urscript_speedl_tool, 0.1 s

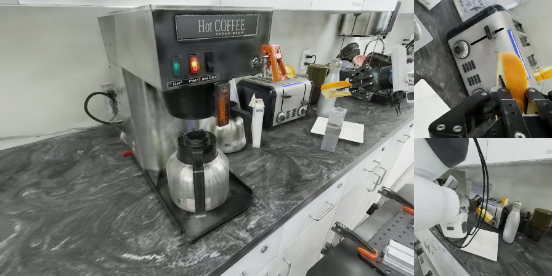R 490 214 762, -72 35 60, 8 -81 57, 14. Camera 418, -1 48 88, 100 3 0

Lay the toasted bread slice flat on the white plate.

speedl(in_tool([-0.062, -0.130, 0.006, 0.20, -0.03, -0.69]), a=5)
rq_move(254)
